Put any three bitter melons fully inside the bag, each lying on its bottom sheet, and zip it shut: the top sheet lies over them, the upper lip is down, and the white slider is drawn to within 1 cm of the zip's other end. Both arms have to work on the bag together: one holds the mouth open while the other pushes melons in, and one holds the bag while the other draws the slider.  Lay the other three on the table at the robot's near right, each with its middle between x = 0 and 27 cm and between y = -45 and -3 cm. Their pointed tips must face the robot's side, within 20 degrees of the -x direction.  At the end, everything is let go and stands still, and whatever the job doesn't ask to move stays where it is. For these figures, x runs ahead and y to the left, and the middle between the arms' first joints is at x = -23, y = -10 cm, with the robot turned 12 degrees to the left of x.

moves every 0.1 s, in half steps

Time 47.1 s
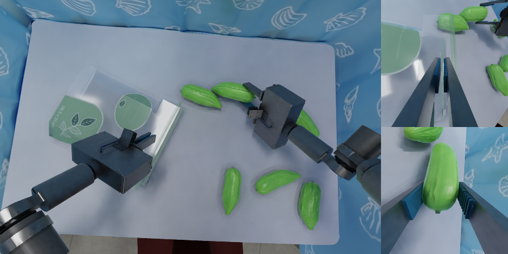C582 R546649292459562567499426567047e570540222 L480637259549578540585468457005e408614189

R487498476e516490504
R487498476e523488507
R491498479
R489500476
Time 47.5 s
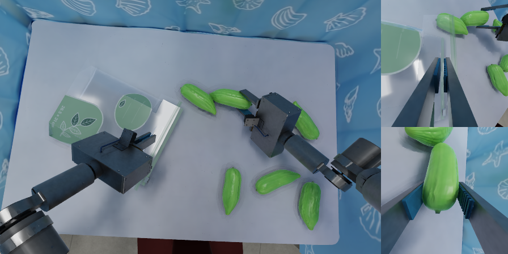C582 R543648287459562567499426567047e572537222 L480637259549578540585468457005e408614189

R491500479
R493470489e522468501
R498440498e535440499
R501428504
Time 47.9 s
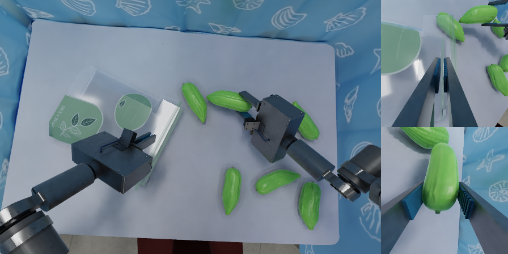C582 R541640285459561567498426567047e574530221 L480637259549578540585468457005e408614189

R500430502
R500460502
R500490502e512492502
Re510500503
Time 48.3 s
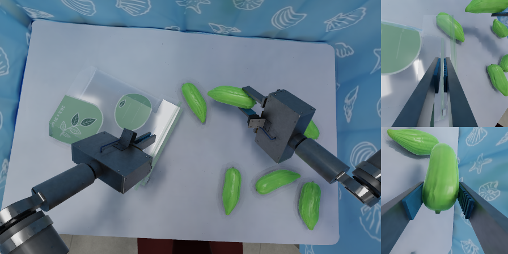C582 R541633285458561567498425567047e576523219 L480637259549578540585468457005e408614189

hold
hold
hold
R488508488495502505490e500504502
R452532453481506518490e493516505
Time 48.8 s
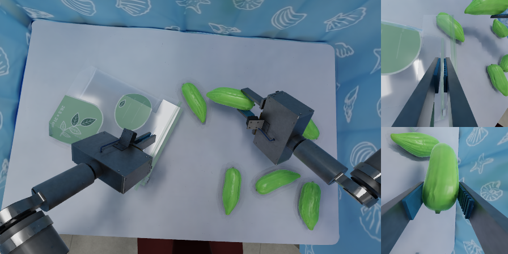C582 R539634282457562566503428570047e575524220 L480637259549578540585468457005e408614189

R412556411463512531490e487528508
R383566374450518541490e480538509
R370562350441520544490e479544509
R369548342439522542490e479544507
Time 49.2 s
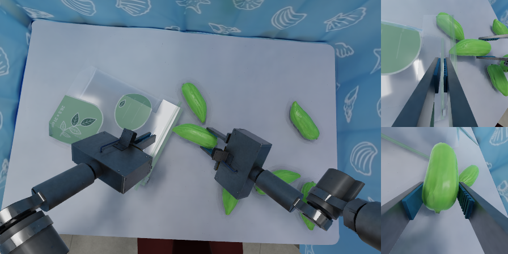C582 R513647255445569547532466588047e572532222 L480637259549578540585468457005e408614189

R384530352442520536490e481540505
R410514380452516527490e487532504
R446504428471510516490e492520503
R482500473489504507490e496508499
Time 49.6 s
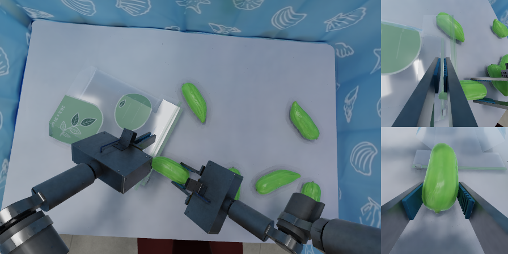C582 R497650233436570532544500590047e569538222 L480637259549578540585468457005e408614189

R497500495
hold
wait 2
R489502505
R480504511
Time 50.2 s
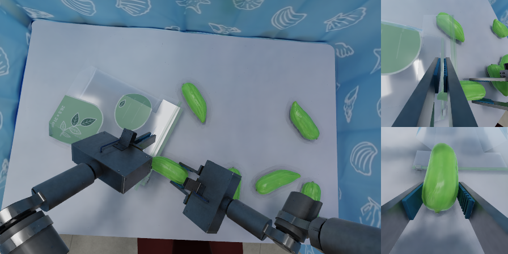C582 R495651234436570532544500590047e569539222 L480637259549578540585468457005e408614189

R476504513
R476506513e511520508
R476506511e515524510
R480504509
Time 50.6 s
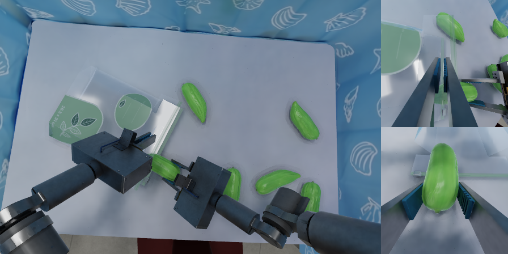C582 R490652236436570531544500590047e569542223 L480637259549578540585468457005e408614189

R480504509
R478504511
R476504511
R476504513e505522505
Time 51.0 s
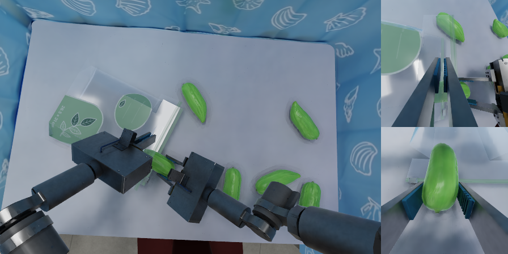C582 R485652239436570531544500590047e568544223 L480637259549578540585468457005e408614189

R476504511e507524507
R480506509
R480506509
R478506511
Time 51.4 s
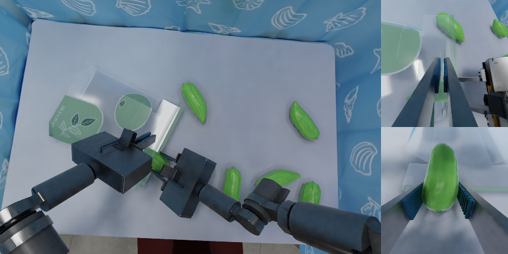C582 R481654242436570532544500590047e568548223 L480637259549578540585468457005e408614189

R476504511
R476504511
R476506511e500524500
R480506509e502524502
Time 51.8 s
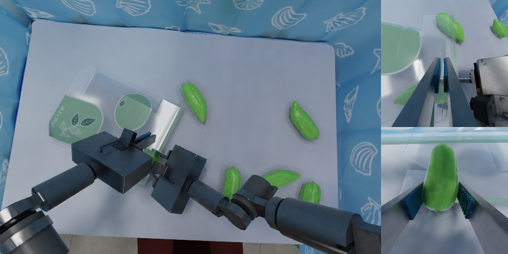C582 R475655243436570531544500590047e566551223 L480637259549578540585468457005e408614189

R492504503498502500514
R498500500500500500512
R500500500500500500505
hold
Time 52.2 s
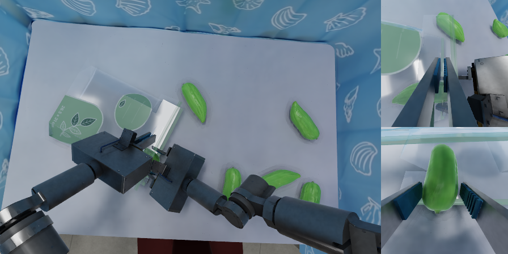C582 R475655244436570531544500590059e567553223 L480637259549578540585468457005e408614189

hold
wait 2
R509500495507500511500
R518502490513500522500
R522506489512502526500e568580518
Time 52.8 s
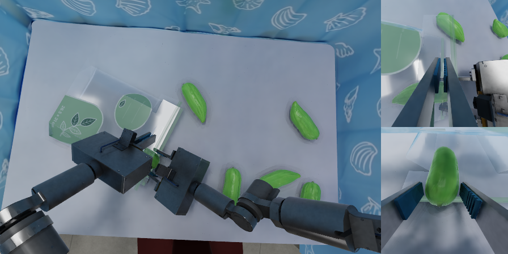C582 R476655242429560535544499590058e572560225 L480637259549578540585468457005e408614189

R522504489512502526500e567584510
R524504489512502526500
R522504487512502526500
R522506487512500526500
